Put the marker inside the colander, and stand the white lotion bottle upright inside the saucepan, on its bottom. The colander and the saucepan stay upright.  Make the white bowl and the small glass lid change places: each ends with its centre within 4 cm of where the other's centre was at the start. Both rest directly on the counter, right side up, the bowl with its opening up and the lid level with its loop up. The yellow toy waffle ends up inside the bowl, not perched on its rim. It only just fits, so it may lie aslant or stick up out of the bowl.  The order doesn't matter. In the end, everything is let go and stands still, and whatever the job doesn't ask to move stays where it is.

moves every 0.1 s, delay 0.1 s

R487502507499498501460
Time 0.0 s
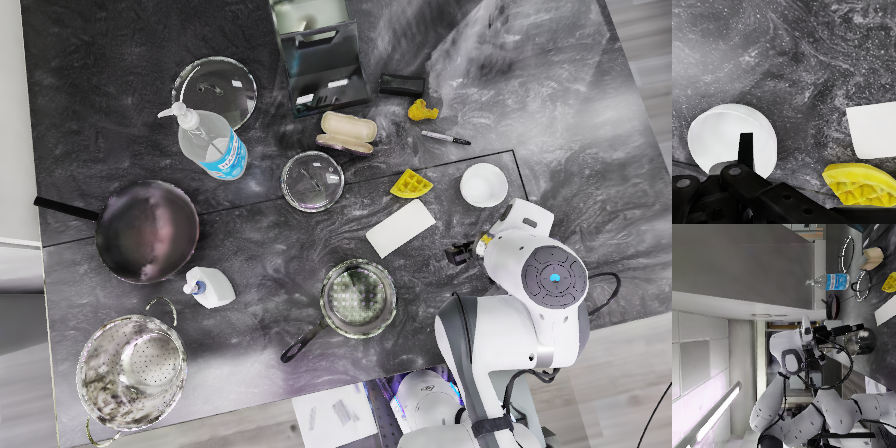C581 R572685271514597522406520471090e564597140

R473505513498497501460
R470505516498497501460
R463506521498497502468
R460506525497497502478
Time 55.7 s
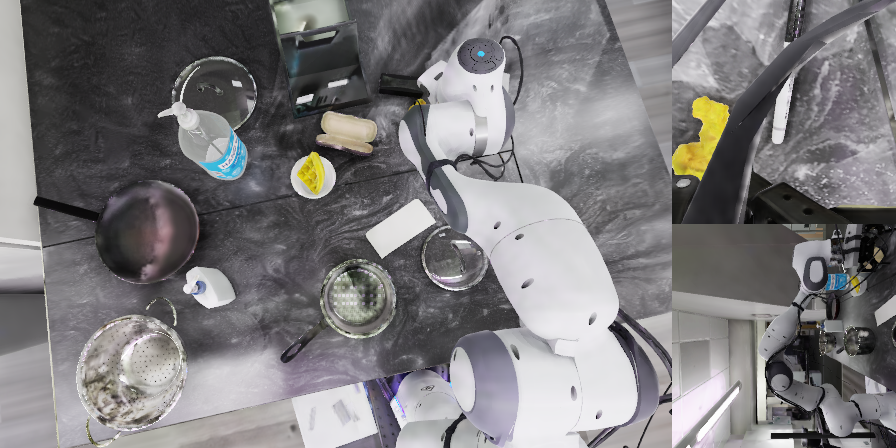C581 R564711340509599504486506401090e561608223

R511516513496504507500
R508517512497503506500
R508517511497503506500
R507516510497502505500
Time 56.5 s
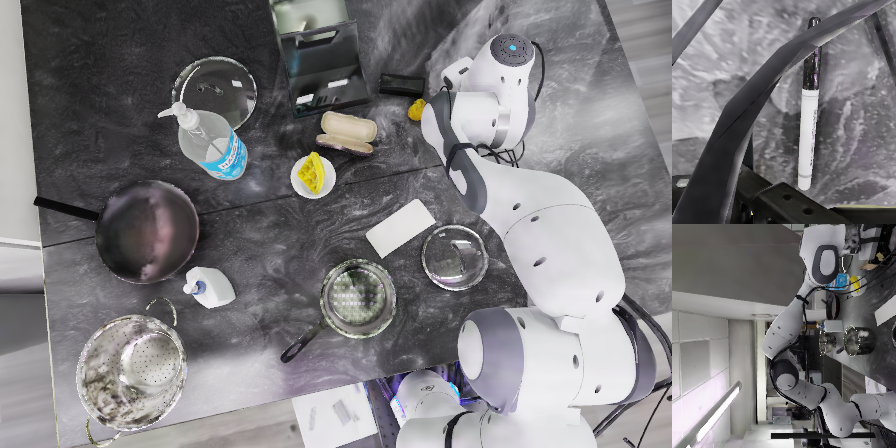C581 R572717343503600502476503403090e565613228

R503511507498501504500
R501509507498500504500
R499508507498499504500
R497507507498499503500
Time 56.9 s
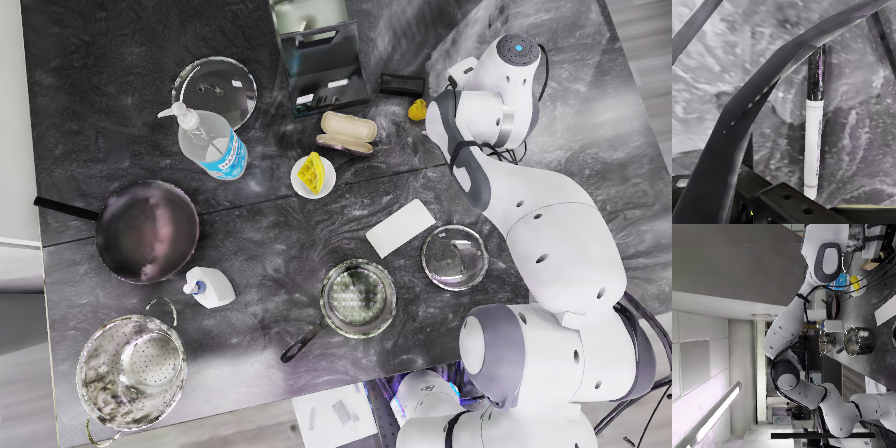C581 R574718343502600502474502403090e566614229

R497507506498498503500
R497507505498498503500
R497507505498498502500
R499505504
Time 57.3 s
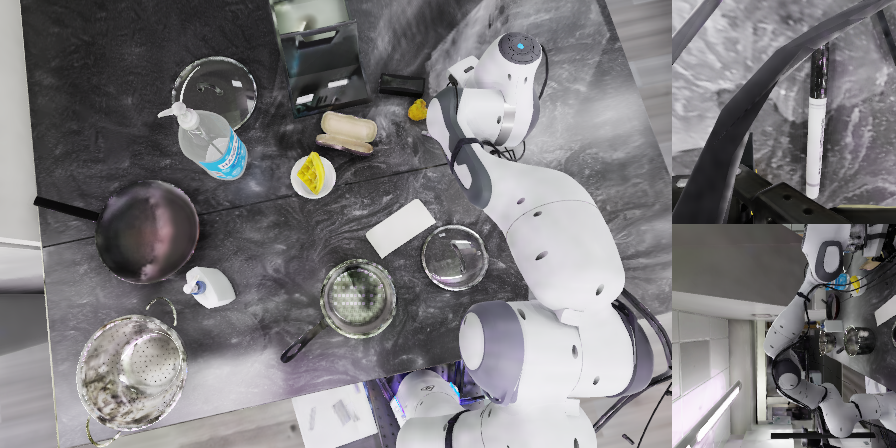C581 R573719344500600501475501403090e566615230

R500502503
hold
hold
R499498499
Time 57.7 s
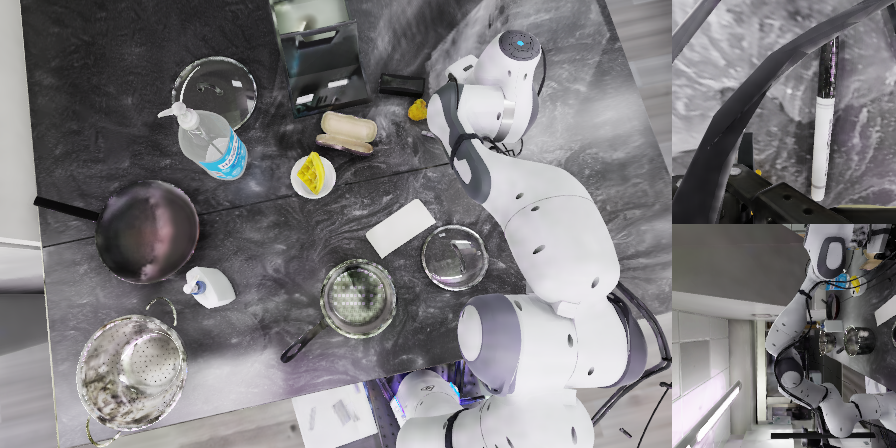C581 R573720345499600500476500403090e566617231

R499499498
R499499498
R500500497
R500500497
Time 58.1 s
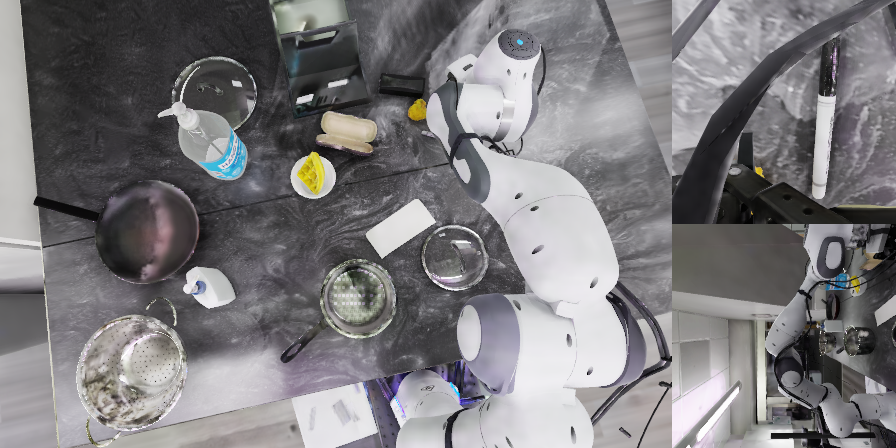C581 R573720346500600500476500403090e566617232

R500499497
R500499497
R500499497
R499509498500501500460
R498516498500501500460
R497521499500502500460
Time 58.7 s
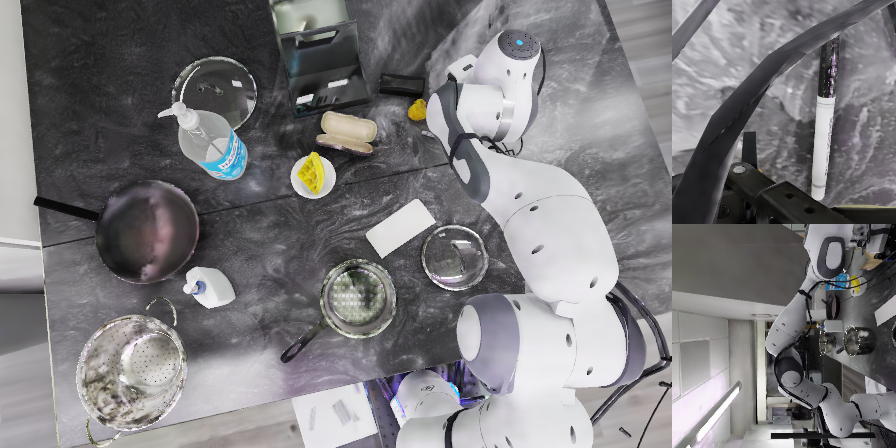C581 R573720345500600499476499403082e566617232

R497522502501502500460
R498521506502502500468
R498519507503502500478
R498517508503502500488
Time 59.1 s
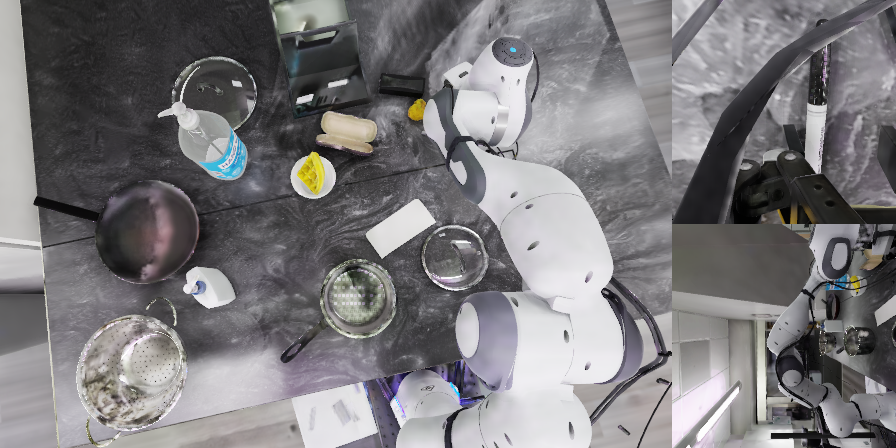C581 R573725344500600497476497403041e566618232

R498515508503502500500
R498514507503503500500
R498514507503503500500
R499512507502503500500
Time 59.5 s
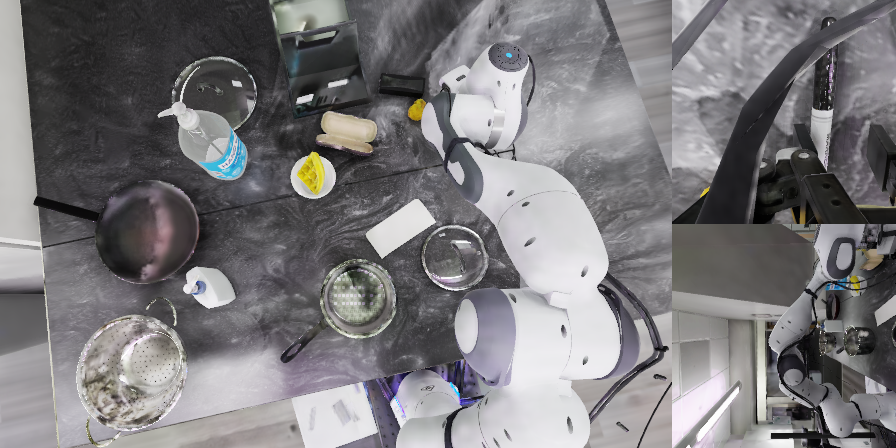C581 R572728344499600498476498403034e566619233

R499509507502502500500
R499507507502502499500
R499505508503502499500
R499504508503502499500
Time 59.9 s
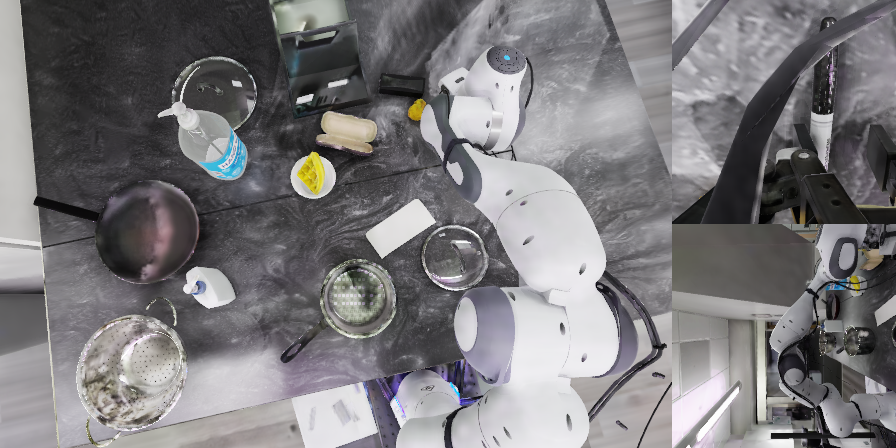C581 R572730344499600497475497403034e566620234

R500504508503502500500
R500504506
R501504504
R501503502
